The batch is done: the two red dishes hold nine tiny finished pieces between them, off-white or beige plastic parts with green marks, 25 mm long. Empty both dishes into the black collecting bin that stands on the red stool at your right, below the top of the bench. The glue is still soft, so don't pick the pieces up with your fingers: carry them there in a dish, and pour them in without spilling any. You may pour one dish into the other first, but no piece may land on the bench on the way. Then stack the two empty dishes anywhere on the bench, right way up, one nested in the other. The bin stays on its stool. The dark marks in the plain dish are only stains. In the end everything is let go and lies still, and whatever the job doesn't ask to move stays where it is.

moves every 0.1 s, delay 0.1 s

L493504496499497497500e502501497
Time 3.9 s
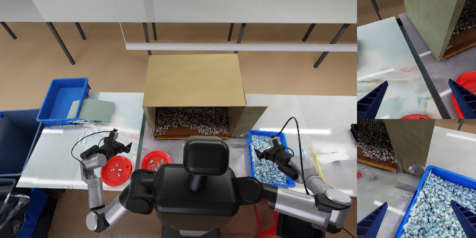C557 R627780382475561575594498533104e638692279 L417778396532557576591503459103e414750282

L476516485496488489500e508503490
L453531467493476478500e516504480
L437542448492466471500e522504473
L430548431492460469500e527503469
L433548418494458469500e528501469
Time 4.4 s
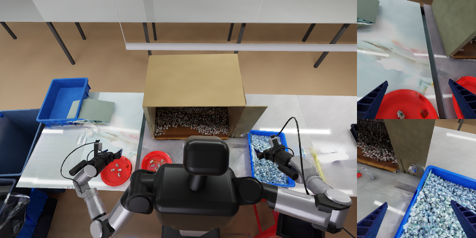C557 R627780382475561575594498533104e638692279 L397791381521555580594467497103e420751275

L442543413496460473500e527498472
L457534422497467480500e523498478
L475520449498479488500e514498487
L490507479500492495500e505499495
L497500496
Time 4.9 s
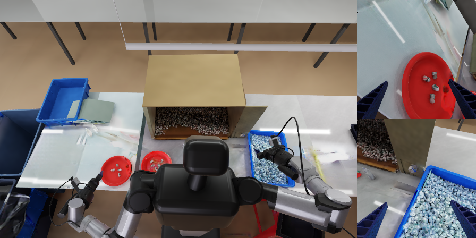C557 R627780382475561575594498533104e638692279 L374807348498558582565439545103e430751263

hold
hold
hold
R499500500500502502500e500502498
R497500499501506506500e499507492
R492500497503511512500e498514485
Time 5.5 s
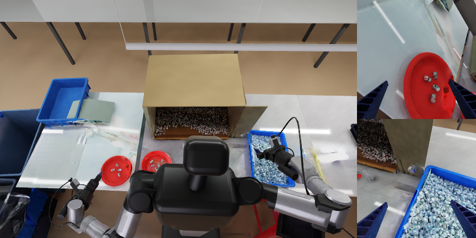C557 R627780382475560576595500530104e637694278 L373808347497557582563437546103e430751263

R485501497503515519500e496523479
R476504497503518525500e494532476
R465506500503520530500e491541477
R450509502501519536500e488548480
R434507506500517540500e486554486
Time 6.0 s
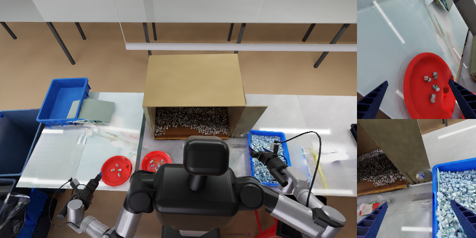C557 R617783381480545587592540500104e633709268 L373807347497557582563437546103e430751263

R418502509499513543500e482558493
R403493510497507544500e480558501
R395484509496501543500e478556508
R393473505496496541500e474554511
R397464500496493538500e474548514
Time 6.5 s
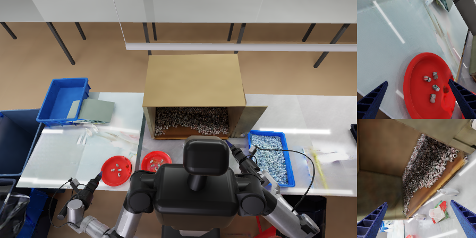C557 R573782387467529590537591485104e624737266 L373807347497557582563437546103e430751263

R410460496496491531500e478538516
R433465494498491522500e483526514
R460476495499494513500e490515509
R484490497499498505500e496505504
R496496499
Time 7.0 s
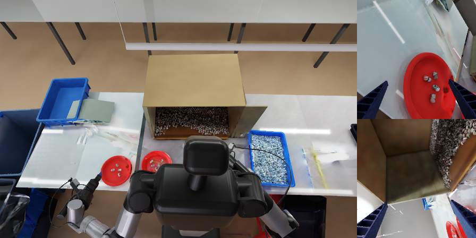C557 R539768387448514584499599483104e615752272 L373807347497557582563437546103e430751263

R498497500
R498497500
R498497500
R498497500
R499498500
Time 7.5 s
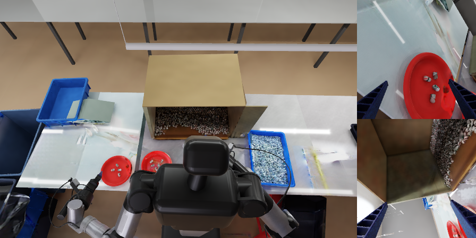C557 R539767387447514584499599483104e615753273 L373807347497557582563437546103e430751263

hold
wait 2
R496504500500499499500e499502503
R485516501500496494500e495509510
R471533502500493488500e489518520
R458546501499489483500e483524530
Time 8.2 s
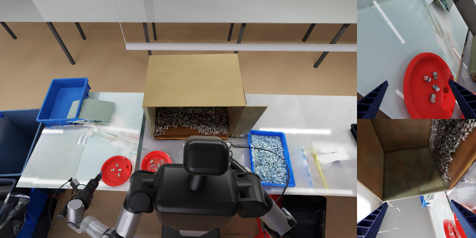C557 R534770387445516582505599484104e613755276 L373807347497557582563437546103e430751263

R446552497500484478500e478527538
R440552493502481475500e474526544
R439551488504479473500e471522548
R443547485506478472500e470516548
R451541484508478472500e470511545
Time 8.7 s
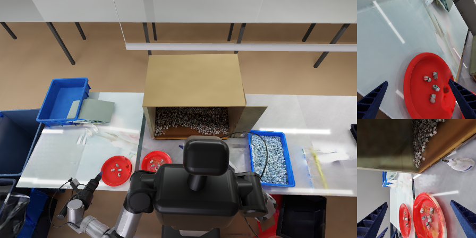C557 R504795384434542563551586497104e602767297 L373807347497557582563437546103e430751263

R463533486509481475500e473506539
R476524490507485481500e479502529
R487516495504491488500e487501517
R496509499501497495500e495500507
R501506500
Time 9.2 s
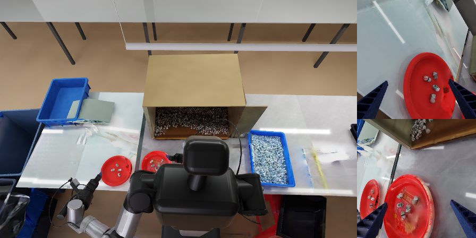C557 R489806380436558551574563522104e591770313 L373807347497557582563437546103e430751263

R502505500
R502505500
R502505500
R502505500
R502503500
R501502500
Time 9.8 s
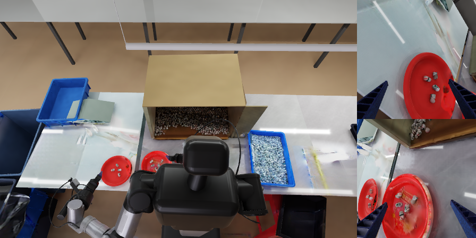C557 R489807379436558551575563522104e591770313 L373807347497557582563437546103e430751263

hold
hold
hold
hold
R500502500500500500460 L500503500500500500460
R500505499500500500460 L500505500500500500460
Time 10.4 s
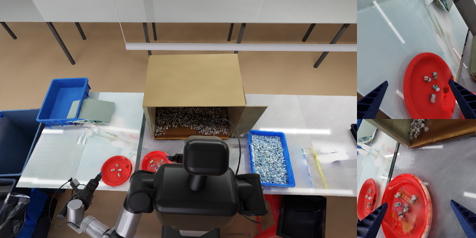C557 R490808380437559550575562522097e591770313 L373808347497557582563438546097e430751263

R500509498500500500460 L500509499500499500460
R501512498500500500460 L500512498499500500460
R501513498500500500470 L500514498499500500471
R501513498500500499486 L500513499500500500486
R500513497 L501514499
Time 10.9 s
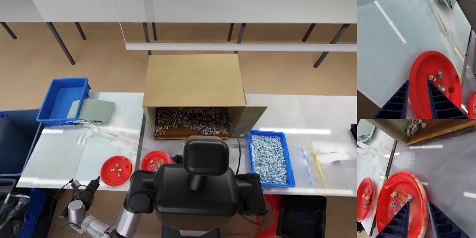C557 R490812379436558550575563522032e591770312 L373812347497557582564438546032e430752265

R499512497 L502514499
R498513497 L503513500
R496512497 L504513501
R494511497 L505512503
R493510497 L507512504
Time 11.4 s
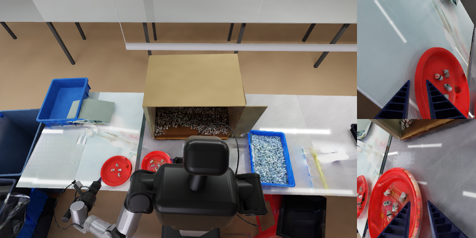C557 R488818378437559550575562522029e590771311 L373818347497557582564438546029e431755268

R493510497500500500494 L507511504500500499494
R493510496500500500494e497500503 L507511504500500499494
R495509497500500500493e499500504 L505509504500499500494
R496506498 L505508503
R498503499500501500478 L503504501500500500478
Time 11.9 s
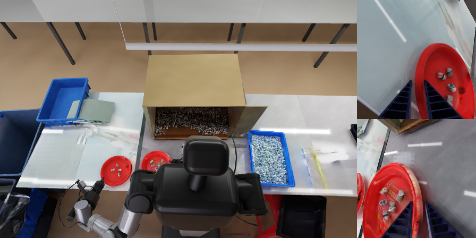C557 R485823377437559550575562522021e587771311 L376823349497557582563438546021e432757269

R499500499500501501480 L502502500499500500479
R500501500500500500488 L501502499499500500487
R500501500500500500487 L501502499500500500487
R500500500500500500488 L501502499500500500487
R500495501 L501496499
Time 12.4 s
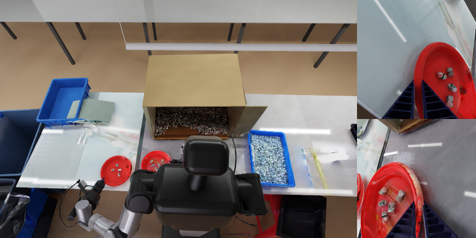C557 R485823377437558551575562522013e587772311 L377823350496557582564438546013e433757269

R500490502 L501490499
R499485503 L500487500
R496480504e504497512 L500487500e498491490
R495480504e504497513 L499486499e497490490
R495480504 L500486499
